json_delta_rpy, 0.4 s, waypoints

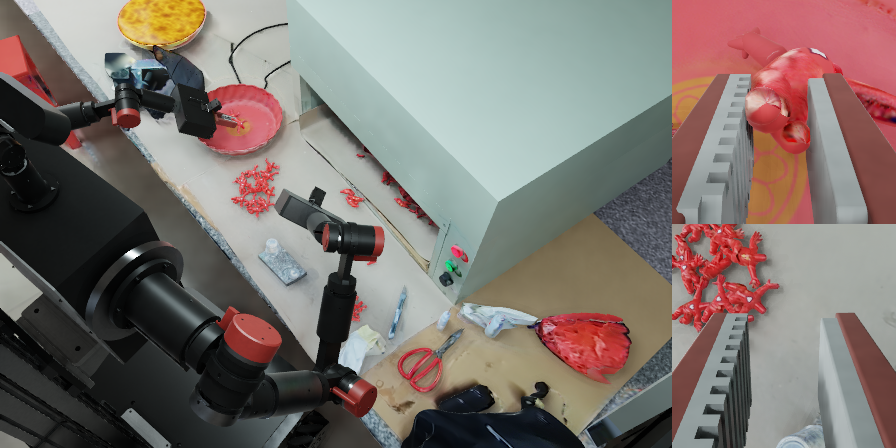R 397 -151 201, 41 59 -69, 35 -81 -48, 14. L 566 250 57, 65 -45 -61, -57 -82 0, 11. Camera -122 -639 1248, 43 33 -84, 61 -79 0

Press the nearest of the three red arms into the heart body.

{"left": {"position": {"x": 0.3, "y": 0.3, "z": -9.0}, "rotation": {"roll": 0.4, "pitch": -0.2, "yaw": -0.3}, "grip": 0.09}}
